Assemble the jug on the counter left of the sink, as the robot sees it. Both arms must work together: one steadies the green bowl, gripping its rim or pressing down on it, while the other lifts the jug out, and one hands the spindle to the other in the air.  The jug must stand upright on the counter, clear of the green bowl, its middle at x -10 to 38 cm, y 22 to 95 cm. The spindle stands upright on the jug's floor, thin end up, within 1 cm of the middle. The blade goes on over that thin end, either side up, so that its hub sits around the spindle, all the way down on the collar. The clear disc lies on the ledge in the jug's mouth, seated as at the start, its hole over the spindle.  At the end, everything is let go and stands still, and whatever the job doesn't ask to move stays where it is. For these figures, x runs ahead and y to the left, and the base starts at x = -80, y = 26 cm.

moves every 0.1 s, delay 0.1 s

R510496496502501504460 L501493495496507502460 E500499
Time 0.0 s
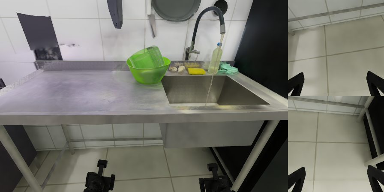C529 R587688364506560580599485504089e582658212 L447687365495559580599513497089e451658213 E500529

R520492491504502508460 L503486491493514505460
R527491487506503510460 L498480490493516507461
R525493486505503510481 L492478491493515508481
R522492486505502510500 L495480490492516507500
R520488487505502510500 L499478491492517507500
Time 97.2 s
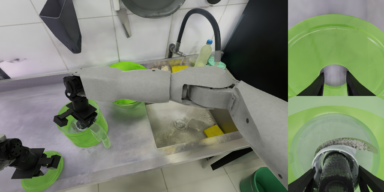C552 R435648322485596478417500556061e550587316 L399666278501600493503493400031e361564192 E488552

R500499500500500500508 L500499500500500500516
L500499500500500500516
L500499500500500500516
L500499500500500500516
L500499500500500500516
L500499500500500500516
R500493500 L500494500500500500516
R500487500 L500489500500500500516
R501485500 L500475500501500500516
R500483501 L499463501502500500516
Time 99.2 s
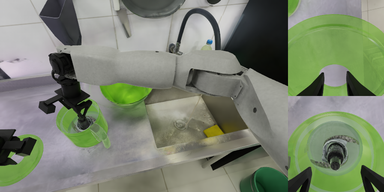C552 R436621322484596479417499555071e553575320 L401620282500600499503499400031e361555184 E488552

R540479512e540476512 L528479534502501500516
R542490515 L529490534501502500516
R538494513 L525494531500501500516
R539497512 L523495531501500500516
R539496509 L523496531501500500516e504516540
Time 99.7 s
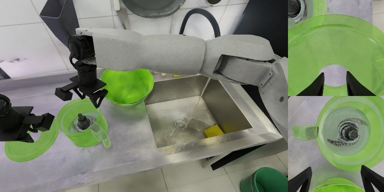C552 R452615327484597479417499556071e568568324 L413615295500600499502499400031e361559201 E488552

R538496509e537486502 L523496531501501500516e505516540
R539496510e538483501 L526501531499500500516e507516543
R539493512 L529506530498500499516
R537491511 L529501529499501499516
R538494510 L524497529501501500516
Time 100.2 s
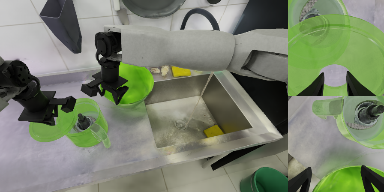C552 R470614330485597479417499556071e585564324 L425615309501600499502499400031e364565220 E488552

R539495509 L522497530501500500516
R538495508 L522498529500500500516e510494536
R536494508e533488494 L516503520500501500516e507491525
R531495507e529487494 L508503513501500500516
R526494508 L502501509502499500516
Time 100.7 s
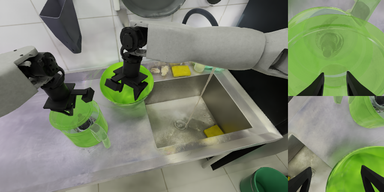C552 R488613334485597479417500556071e600562321 L434618320500600498501498400031e368567235 E488552

R520495506 L499504505501499500516
R516496503 L500505503500500500516
R511497501 L500504501500500500516e499489502
R506497500 L501505501500500500516e499488502
R503498499 L499501502501500500516
